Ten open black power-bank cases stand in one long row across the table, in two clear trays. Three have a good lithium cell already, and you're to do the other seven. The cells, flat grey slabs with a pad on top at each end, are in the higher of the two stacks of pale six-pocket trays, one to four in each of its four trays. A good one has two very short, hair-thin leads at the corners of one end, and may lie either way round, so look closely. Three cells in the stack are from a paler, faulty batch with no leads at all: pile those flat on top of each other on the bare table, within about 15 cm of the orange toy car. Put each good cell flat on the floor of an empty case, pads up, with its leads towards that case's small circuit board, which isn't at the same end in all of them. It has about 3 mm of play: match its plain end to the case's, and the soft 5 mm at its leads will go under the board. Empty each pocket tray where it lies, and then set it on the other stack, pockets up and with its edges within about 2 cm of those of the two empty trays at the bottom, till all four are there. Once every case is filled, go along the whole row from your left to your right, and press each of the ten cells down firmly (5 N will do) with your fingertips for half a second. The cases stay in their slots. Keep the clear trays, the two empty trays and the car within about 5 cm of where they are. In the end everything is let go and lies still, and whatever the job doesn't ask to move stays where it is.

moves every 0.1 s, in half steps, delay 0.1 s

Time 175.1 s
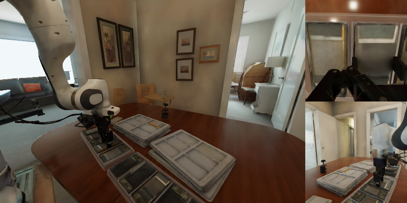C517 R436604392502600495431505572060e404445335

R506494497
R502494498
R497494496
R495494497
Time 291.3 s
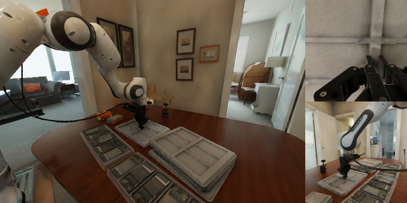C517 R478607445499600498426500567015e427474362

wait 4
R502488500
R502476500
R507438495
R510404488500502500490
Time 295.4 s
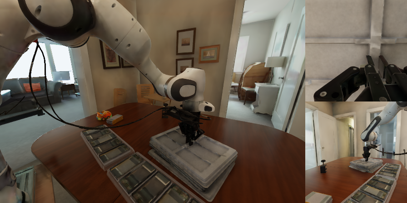C517 R543593379498600498442501581015e445473336

R495496497
R495496497
R496498499
R498498498
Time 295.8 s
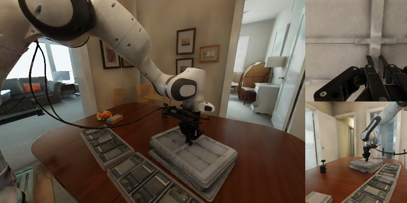C517 R542593379498600497442501581015e445473336

R498498498
R498498498
R498498498
R498498498
R498498498
R498498498
R498498498
R498498498
R498498498500500500527
R498498498500500500527
R498498498500500500526
R498500498498500500518
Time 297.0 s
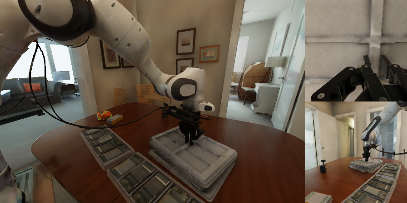C517 R543593379498600497442501581029e445473336

R496502499498500500508
R498504498
R498504498
R499502496
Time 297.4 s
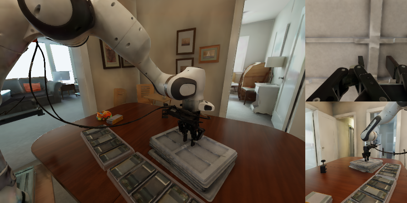C517 R542593379498600497441501581042e445473336

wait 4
R500488500
R500476500
R473462510500498500460
R446452519500498500460
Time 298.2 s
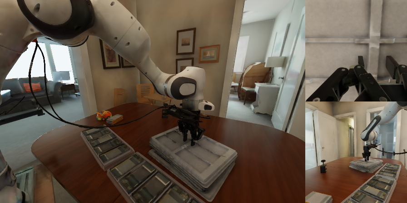C517 R542592379498600497441501581041e444472336

R400458536500498500461
R362468550500498500470
R337480560502498500480
R326490562502498498490
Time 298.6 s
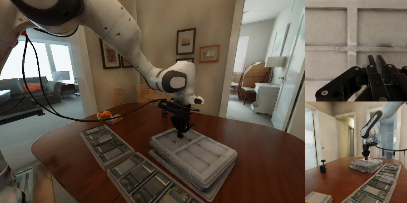C517 R526586386497600497440501580001e436463337

R325496558502498498500
R326498554501496496500
R332496551501496496500
R334496553503496493500
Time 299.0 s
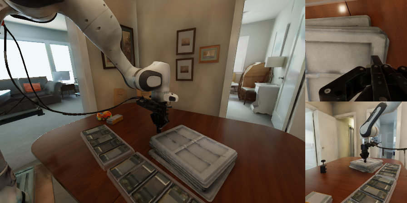C517 R503587396496600497438500579000e425456337

R336494554503496493500
R339494556503496493500
R341492556503496493500
R343492557503496493500
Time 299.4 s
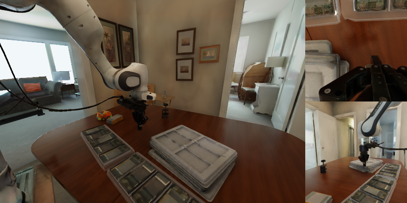C517 R477587405496600497436500577000e415450337

R345492559503496493500
R346492561503496493500
R348494563503496495500
R348494565503496495500
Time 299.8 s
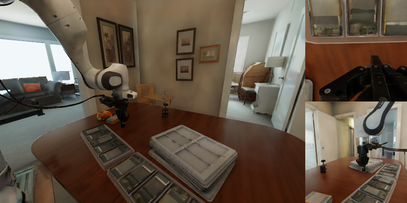C517 R451587414497600497434500575000e406447338

R351494566505498495500
R349494569505498495500
R349498570505498495500
R349504572505498495500
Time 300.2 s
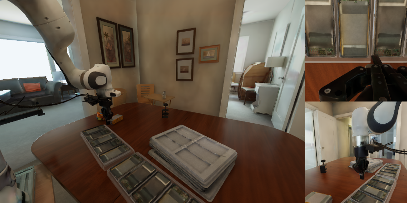C517 R426588423497600497432500574000e399445339

R367524568
R380544563
R417570554
R445586547
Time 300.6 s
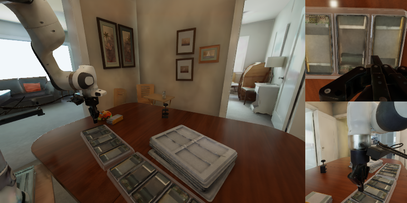C517 R404590430500600498431502573000e395446343

R474582541
R492570540
R500552538
R502538538
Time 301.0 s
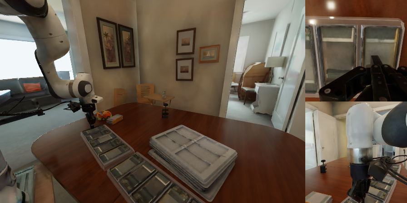C517 R399600431500600498431502573000e397450351

R501528534
R499526533
R499524533
R499526531
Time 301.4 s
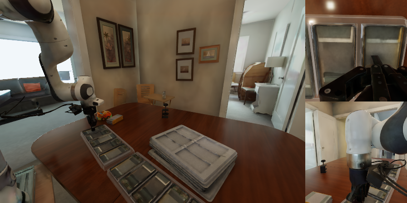C517 R399604432499600497432501573000e398453354

R499526531
R499526531
R499526531
R499526531
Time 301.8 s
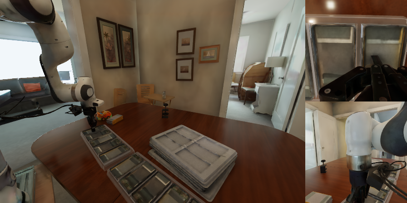C517 R399605432500600498432502573000e398453354

R499526531
R499526531
R499526531
R499526531
R499526531
R499526531
R499526531
R499526531
R499512531
R499498531
R509476519
R519454507
R545456475
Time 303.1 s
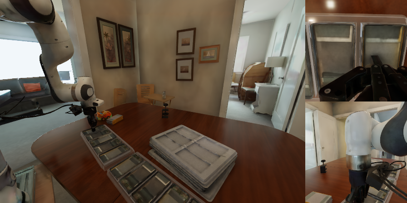C517 R400604432500600498432502573000e398453354

R564464445
R568484431
R560500434
R534512460
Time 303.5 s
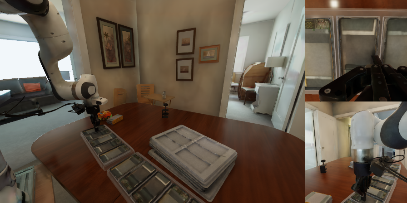C517 R409601425500600497432502574000e399450348

R516518483
R502518502505496503500
R500518512505496503500
R501520516
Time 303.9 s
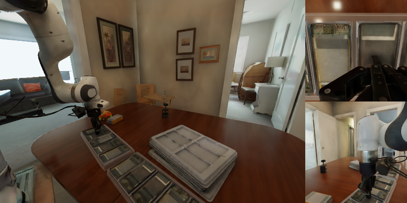C517 R412603419500600497433502574000e400449347

R503526518
R503528520
R505528519
R503522520
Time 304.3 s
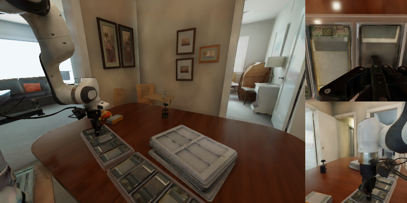C517 R411605419499600497432501574000e401450348

R503522520
R503522520
R503522520
R503522520
R503522520
R503522520
R503522520
R503522520
R503522520
R503510520
R503498520
R512476510
R520454501
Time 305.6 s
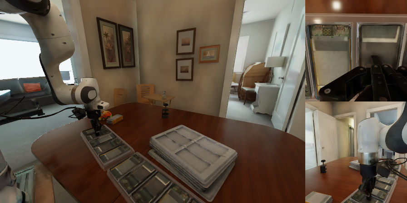C517 R411605419499600498432501573000e401450347

R545456475
R563462448
R566480433
R562494431
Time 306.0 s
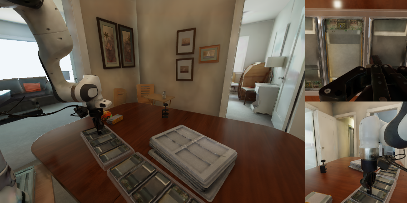C517 R418601415499600498432501573000e401447343

R543506455
R527516478
R514518498
R507518509
